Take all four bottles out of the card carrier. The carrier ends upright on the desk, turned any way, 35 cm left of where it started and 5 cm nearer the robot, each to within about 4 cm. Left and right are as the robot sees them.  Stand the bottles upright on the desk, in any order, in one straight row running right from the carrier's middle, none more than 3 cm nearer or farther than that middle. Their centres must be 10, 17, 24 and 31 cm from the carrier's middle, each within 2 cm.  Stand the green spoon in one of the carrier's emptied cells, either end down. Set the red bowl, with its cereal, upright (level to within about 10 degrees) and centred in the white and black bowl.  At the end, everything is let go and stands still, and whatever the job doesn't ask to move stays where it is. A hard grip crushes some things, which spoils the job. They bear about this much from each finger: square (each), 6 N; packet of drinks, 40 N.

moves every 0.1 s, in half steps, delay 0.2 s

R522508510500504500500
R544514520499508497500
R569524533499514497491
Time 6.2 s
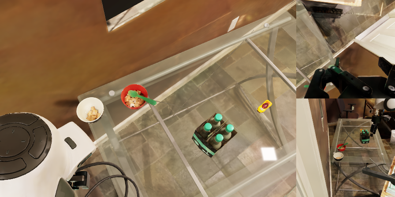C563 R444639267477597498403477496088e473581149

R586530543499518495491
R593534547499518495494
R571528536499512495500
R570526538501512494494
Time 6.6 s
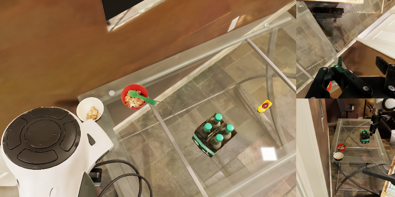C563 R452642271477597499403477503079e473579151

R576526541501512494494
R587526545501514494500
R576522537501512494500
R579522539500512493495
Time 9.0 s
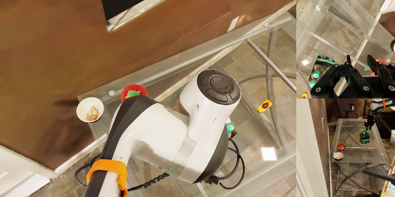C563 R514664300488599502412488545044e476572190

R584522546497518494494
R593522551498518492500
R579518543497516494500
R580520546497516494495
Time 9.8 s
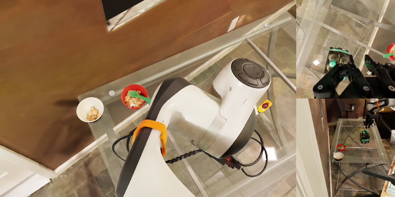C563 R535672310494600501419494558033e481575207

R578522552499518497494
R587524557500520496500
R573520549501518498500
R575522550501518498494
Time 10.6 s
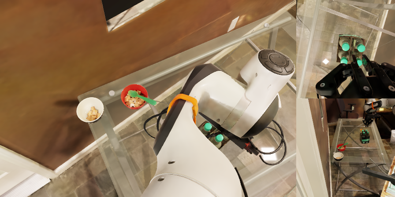C563 R556679320498600500428499570021e489583224

R540510530500512500500
R534506524499510502500
R529502521499508502500
R524500518499508502500
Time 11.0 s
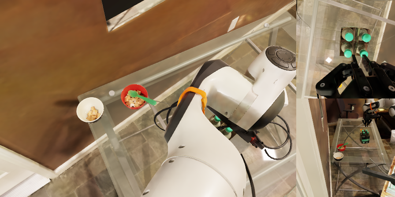C563 R564682324500600500432500573021e492588230

R523502516499508502500
R520502514501508503500
R520502514501506503500
R516500512500506504500
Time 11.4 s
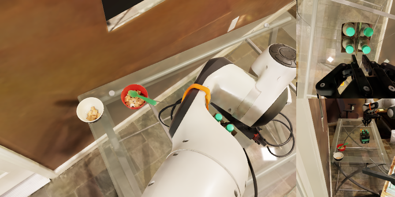C563 R567683326501600500433501575021e493590232

R511498509498504503500
R507498508
R503496506
R501496505
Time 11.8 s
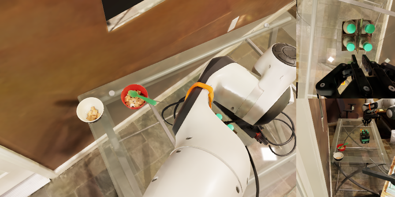C563 R569683327501600500434501575021e494591234

R502496504
R502496504
hold
hold
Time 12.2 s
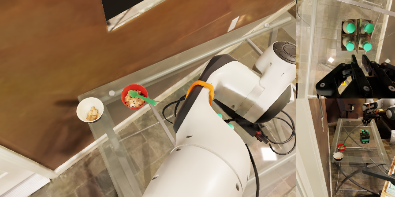C563 R569683327501600499435501576021e495592235

hold
hold
hold
hold
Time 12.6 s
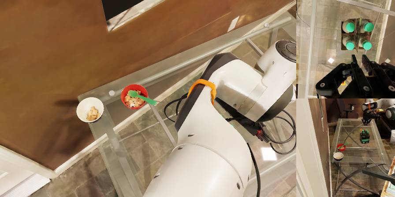C563 R570683328500600499435500576021e495593235

hold
R482514492
R465530485
R447546479502498501500
R436558475
R442554476
R453546478
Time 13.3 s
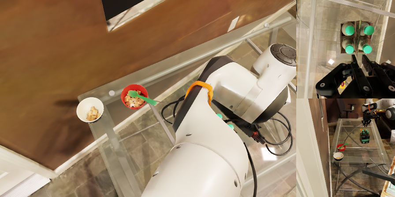C563 R567687327499600498435501576021e495593235

R467540481
R477538484505498499500
R482538487505498499500
R484540491505498499500
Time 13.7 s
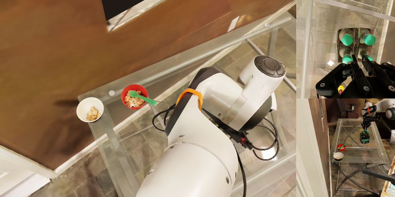C563 R563695325499600498435501576021e493592235

R485540494505498499500
R488540497504496498500
R489536498504496498500
R491526499504496498500
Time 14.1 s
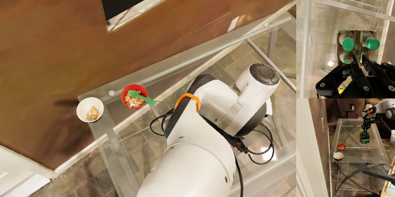C563 R562700324499600498436501576021e493592235

R491522499505496499500
R491520499505496499500
R491522499505496499500
R491526499504496498500
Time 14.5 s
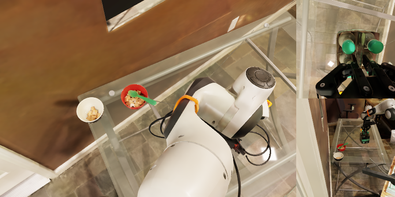C563 R561704324499600498436501576021e493593237

R491524499504496498500
R491518499504496498500
R491512499505496499500
R491508499505496499500
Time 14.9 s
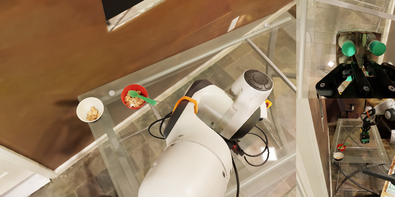C563 R561707324499600498436501577021e493594237

R492506498505496499500
R491506495
R491502492
R492496493
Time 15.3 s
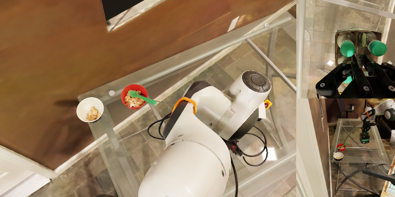C563 R561708325500600499435501576021e493594237

R494496494
R498496496
R500496500
R502496501
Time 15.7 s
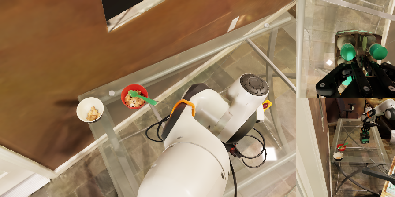C563 R560708324500600500434500575021e493593237

R502496501
R502496501
hold
hold
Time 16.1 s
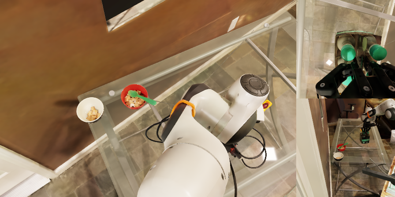C563 R560708324500600500434500575021e493593236

hold
hold
R500500500499500502479
R499500502499500502479
R499500502499500502483
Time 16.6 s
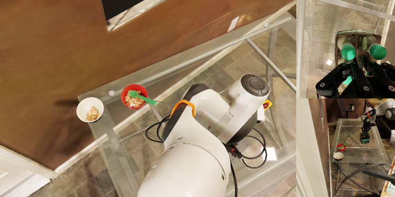C563 R560708324500600501434500575019e493593236

R502500501497500501493
hold
hold
hold
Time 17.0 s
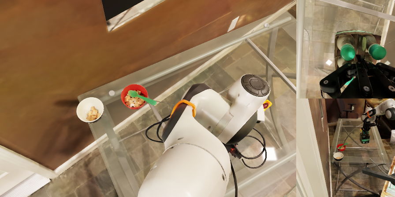C563 R560708324500600501434499575003e493593236

hold
hold
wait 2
R503486502
R503470502
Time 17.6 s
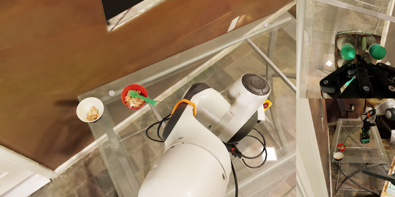C563 R560708324499600500434500575003e493593236

R503456502
R505440503
R508442507
R510446506506500494498
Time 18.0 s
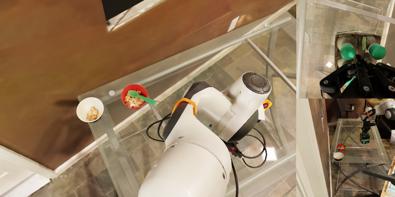C563 R559707323498600498434500575003e493593236

R509452505506500494498
R508456502506500494498
R506458501504500493498
R506458501504500493498
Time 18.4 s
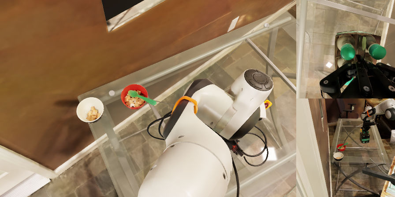C563 R559706324497600498434500575003e493593236

R506460501503500495498
R503470499
R499486497
R495500497
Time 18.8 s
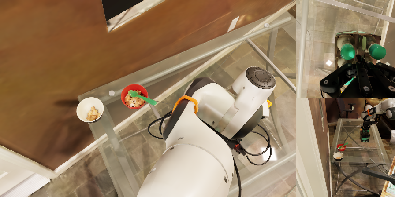C563 R561701324499600500434500575003e493592235

R493510496
R493514496
R498510496
R503504499
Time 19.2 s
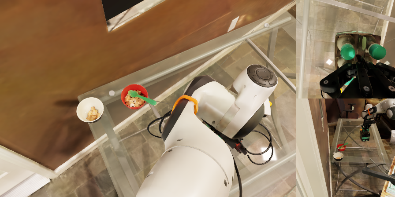C563 R560699324500600500434500575003e492591234

R506500501
R507498504
R504500505
R503500506
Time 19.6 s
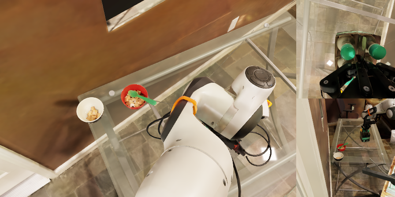C563 R560700323500600499434501575003e492591234

R503500506
R482500503503494499498
R462500501503488499498
R433500496503480499498
R409500487502474501498
R407496481501474503498
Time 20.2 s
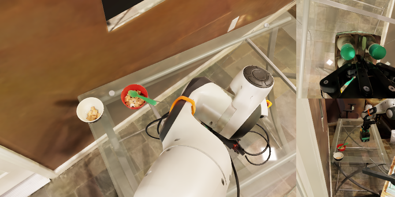C563 R559701324501600499433501574003e491590234

R401494475501474503498
R401492471503472502498
R398494469503470502498
R424494472503476502498
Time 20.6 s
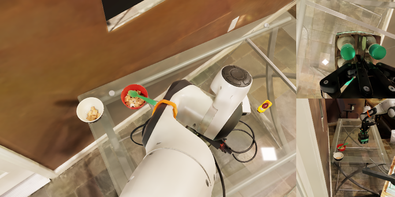C563 R546701324501600498425502566003e487587231

R421494473503476502498
R418492474503474502498
R408494475502470501498
R425492478502476501498
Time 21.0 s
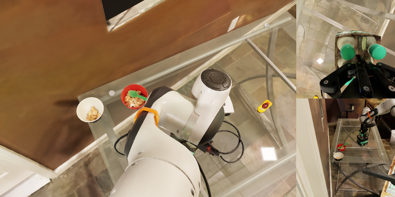C563 R534701322500600499418501558003e483583226

R421492477502476501498
R419492476503474502498
R410492476503470502498
R430492478503476502498
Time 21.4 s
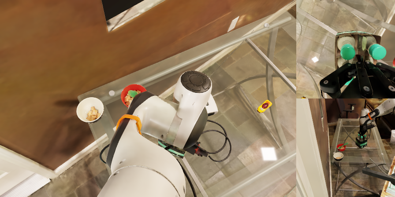C563 R522701320500600498412501548003e481581222

R425492478503476502498
R421492477504474500498
R412492477504472500498
R431492479503478499498
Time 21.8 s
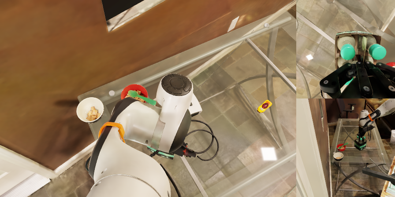C563 R511702318500600498408501538003e478579219

R425490478502476501498
R424490479502474501498
R413490478503472502498
R432490482503478502498
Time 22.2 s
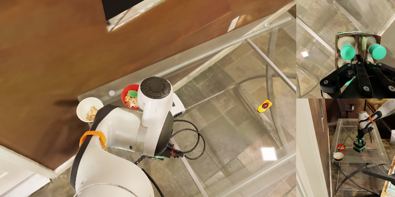C563 R500702316501600498404501528003e476577215

R428490481503476502498
R426490480504474500498
R425492482504474500498
R423496481503474502498
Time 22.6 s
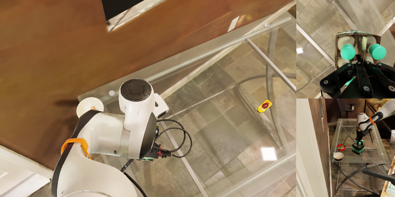C563 R488702315500600498401501517003e474576213

R429498482502474501498
R451498485502478501498
R468502488503484502498
R477508492503490502498
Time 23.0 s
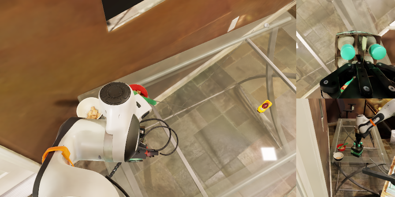C563 R477702313500600498400501506003e472575211

R486514492503494502498
R490516494
R493518496
R494514499
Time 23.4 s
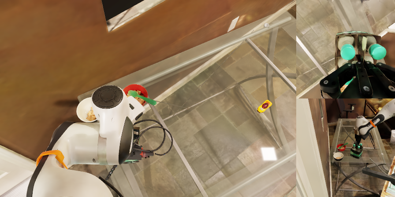C563 R474704312500600499400500502003e471575211

R495514501
R495516504
R495520504
R495520504
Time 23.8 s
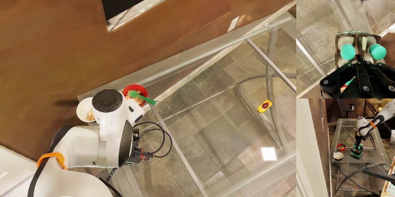C563 R473706311500600499400500502003e471576211

R495516504
R494510503
R495508501
R495508501
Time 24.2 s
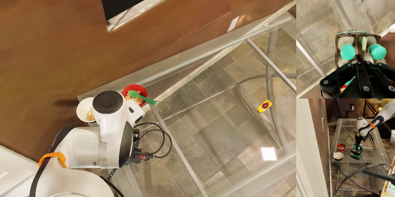C563 R474708311501600500400501502003e471576212

R495508501
R495508501
R495508501
R496508500
R497508498
R497508498
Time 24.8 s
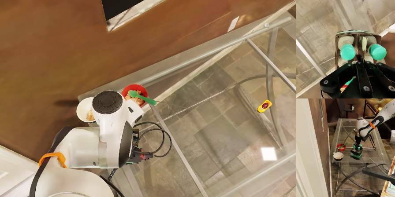C563 R473708312501600500400501500003e471576213

R498508496499500502515
R498508496499500502515
R498508496499500502512
R501508494
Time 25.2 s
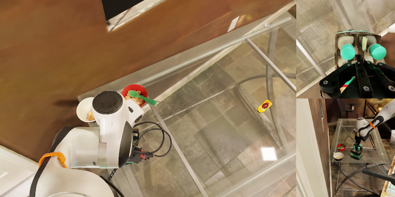C563 R473708312500600501400500500010e471576213

R504508493
R506508494
R505506496
R502504497
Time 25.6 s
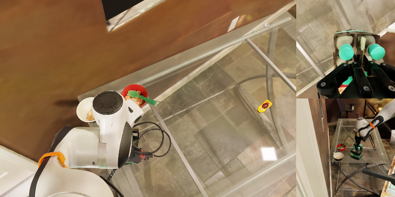C563 R472708312499600501400499500017e471576213

hold
hold
hold
R499476502
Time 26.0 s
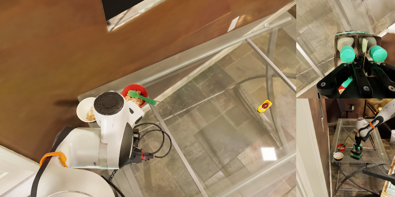C563 R473709311499600500400499500017e471576213

R499456502
R499420502
R500388500
R500380496
R501386494
R501422491497524498500
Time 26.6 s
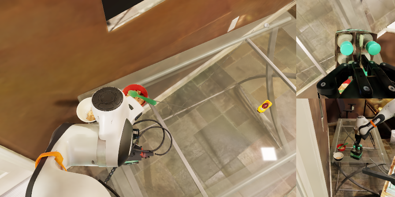C563 R473701313499600501400499500017e471575209

R503454490497550498500
R502480492495582497500
R504492493495606497500
R504494493495618497500
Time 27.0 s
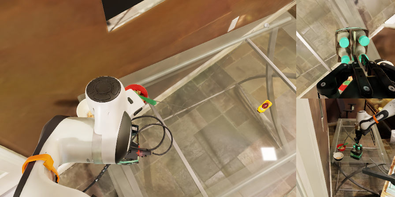C563 R472690313498600502401498513017e471573202

R507492492495626497500
R509492492493628496500
R509494492493628496500
R515492497493600496506
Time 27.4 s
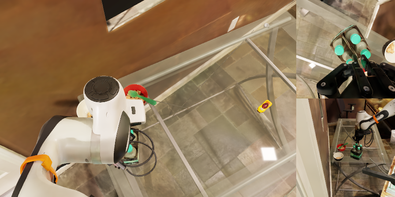C563 R472690313498600502424497565017e471573202

R520492505494570494506
R529492514494554494513
R534492522494548494509
R531494522494538494506
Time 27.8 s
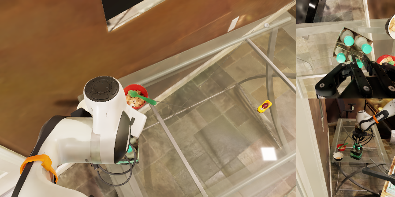C563 R472690313497600502463497593025e471573202

R529496521494534494510
R527496520494530494510
R526496519494528494507
R526496519494526494500
